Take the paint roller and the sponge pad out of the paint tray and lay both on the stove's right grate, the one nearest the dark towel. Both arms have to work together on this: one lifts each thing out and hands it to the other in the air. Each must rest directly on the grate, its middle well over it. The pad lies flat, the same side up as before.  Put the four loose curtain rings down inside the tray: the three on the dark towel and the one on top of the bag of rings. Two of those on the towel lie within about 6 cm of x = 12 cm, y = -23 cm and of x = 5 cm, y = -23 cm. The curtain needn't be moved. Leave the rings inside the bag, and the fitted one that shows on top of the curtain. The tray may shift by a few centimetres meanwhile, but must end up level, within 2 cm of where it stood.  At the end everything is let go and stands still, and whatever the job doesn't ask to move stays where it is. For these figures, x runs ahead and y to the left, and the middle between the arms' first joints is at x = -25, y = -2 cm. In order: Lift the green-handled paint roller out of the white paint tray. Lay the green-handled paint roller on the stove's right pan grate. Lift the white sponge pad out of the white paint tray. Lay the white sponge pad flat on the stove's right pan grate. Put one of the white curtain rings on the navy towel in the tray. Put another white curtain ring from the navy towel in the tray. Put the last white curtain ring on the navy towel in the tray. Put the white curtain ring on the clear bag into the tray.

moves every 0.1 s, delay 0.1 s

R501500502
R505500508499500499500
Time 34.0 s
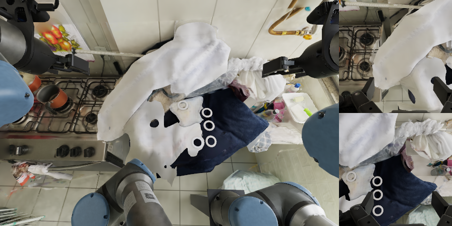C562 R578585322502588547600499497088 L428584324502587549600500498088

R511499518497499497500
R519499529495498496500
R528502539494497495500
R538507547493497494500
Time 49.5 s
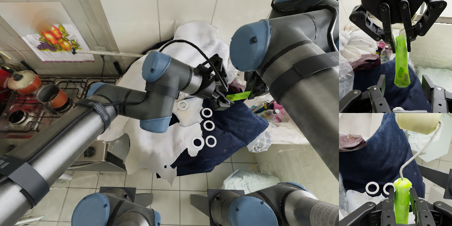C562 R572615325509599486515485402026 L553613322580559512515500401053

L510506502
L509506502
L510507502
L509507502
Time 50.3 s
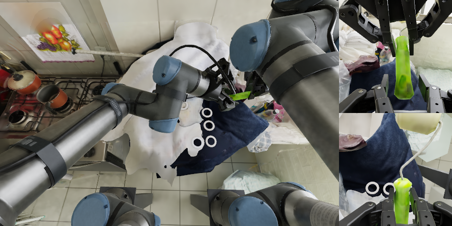C562 R572615325509599486515485402026 L559617323580558512515500401049

L500499500500500500460
L500500500500500500467
L500500500500500500473
L500500501500500500473
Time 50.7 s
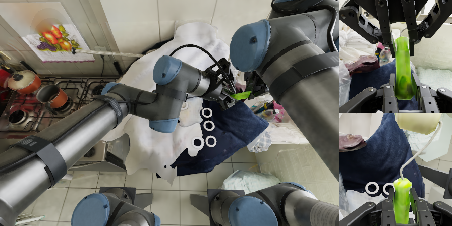C562 R572615325509599486515485402026 L559616323580558513516500401028

L500500500500500500473
hold
hold
hold
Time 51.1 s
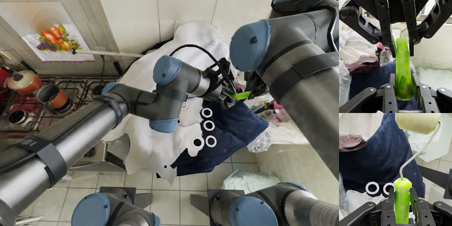C562 R572615325509599486515485402026 L559616323580558513516500401028

hold
R500500500500500500527
R500500500500500500527
R500500500500500500527
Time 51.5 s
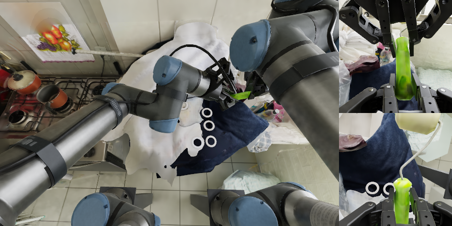C562 R572615325509599486515485402031 L559616323580558513516500401028

R500500500500500500518
R500500500500500500505
hold
hold
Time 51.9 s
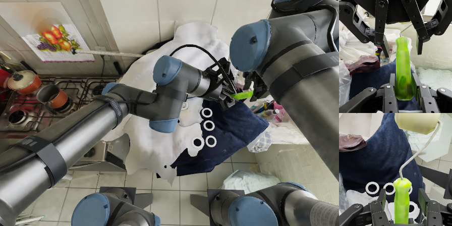C562 R572615325509599486515485402053 L559616323580558513516500401028

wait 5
R499494501500500500511
R499489501500500500511
R499486502500500500511
R499489501
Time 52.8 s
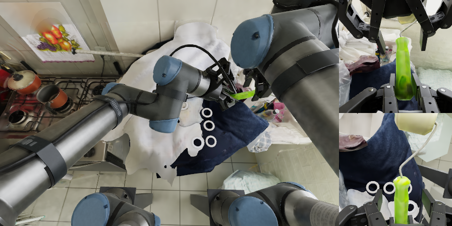C562 R571613325509599487515485402064 L559616323580558513516500401028

R499490502
R499491501
R499493501
R500491500500500500524 L497495500
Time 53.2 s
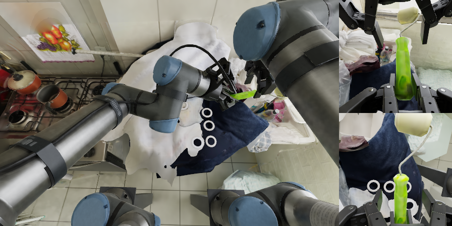C562 R571609326509599487515485402064 L559616323580558513516500401028

R500488500500500500524 L494490499
R501484500500500500523 L492485499
R501484500500500500510 L493484500
R501486500 L494485500
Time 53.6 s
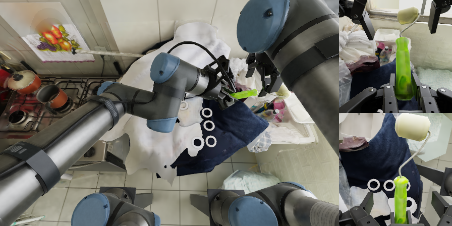C562 R571605325509599487515485402088 L557613322580559513516499401028

R501493500 L496491501
R501498500 L498495501
hold
hold
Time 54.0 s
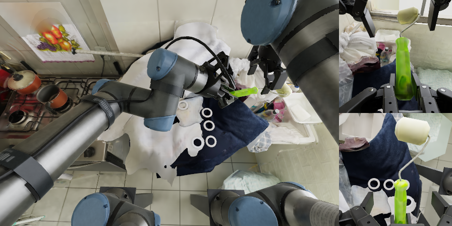C562 R571602325509599487515485402088 L556610322580558513516500401028

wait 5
L497501504
L487503516500496499490
L472506534500492498490
L455510550500487496490
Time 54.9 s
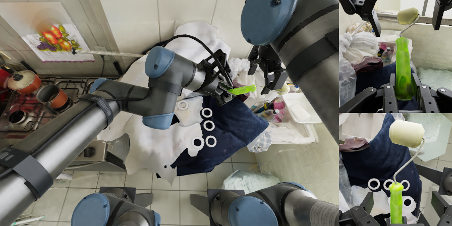C562 R571602325509599487515485402088 L553610326580558515518500402028

L438513562500485495490
L421515569501482495490
L405516571502479494490
L391517568503476494490
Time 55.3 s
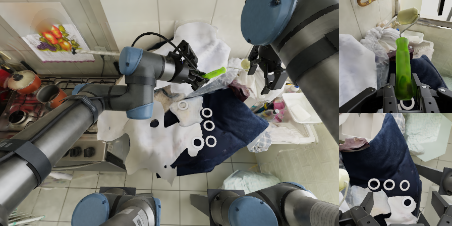C562 R571602325509599487515485402088 L530614348579553531537499407028

L379517561503475493490
L371516551503475493490
L366515539504475494490
L366514525505475495490
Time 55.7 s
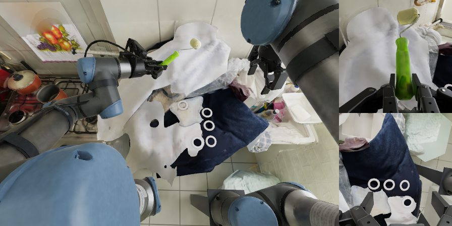C562 R571602325509599487515485402088 L486620369569544557564499423028

L371513512506476495490
L380512501506477496490
L392510493505479496490
L407508487504482498490
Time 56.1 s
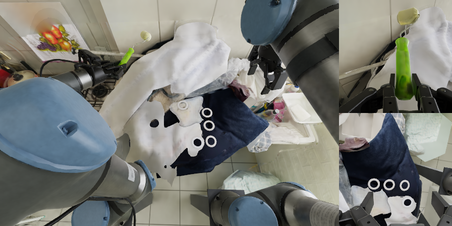C562 R571602325509599487515485402088 L440624374551536578584500446028

L425507485504485498490
L445505486503489499490
L467504490502493499490
L486502495
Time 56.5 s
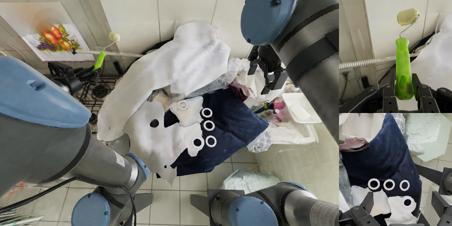C562 R571602325509599487515485402088 L414625369537531588592500461028

L498502499
L501501500
hold
hold
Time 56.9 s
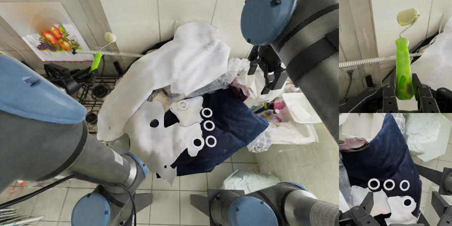C562 R571602325509599487515485402088 L412626368535531588593500463028

hold
hold
L495506500499499500490
L481520500497496500490
L460541499495492500490
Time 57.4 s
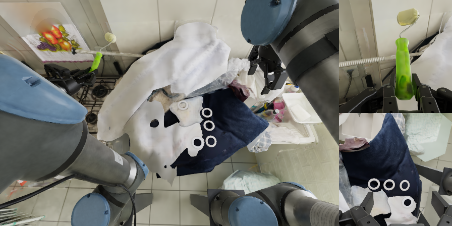C562 R571602325509599487515485402088 L411627368535531588593500464028

L441562496493487501490
L429578490492483501490
L424590482490481502490
L425597472489480501490
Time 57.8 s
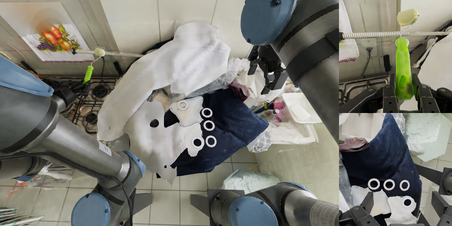C562 R571602325509599487515485402088 L394645367522538590597499476028

L431598464489480501490
L440593459490480500490
L452586457490481500490
L464572460491483499490
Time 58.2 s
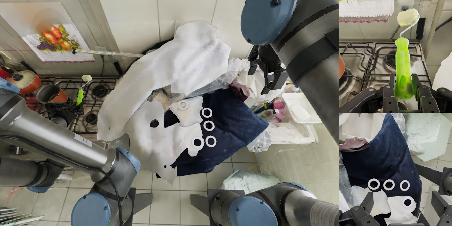C562 R571602325509599487515485402088 L367683353497551586600499504028

L475555467493487500490
L486534478496492499490
L494515489499497500490
L498504497
